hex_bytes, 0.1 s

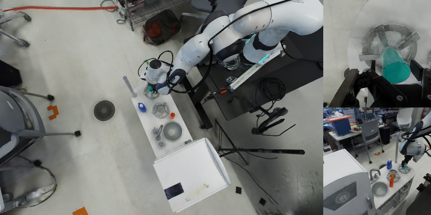R -76 1193 443, -12 99 -8, 52 0 -85, 68. Camera 1256, 0 97 24, 100 0 0

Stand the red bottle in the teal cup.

807803801800800800371
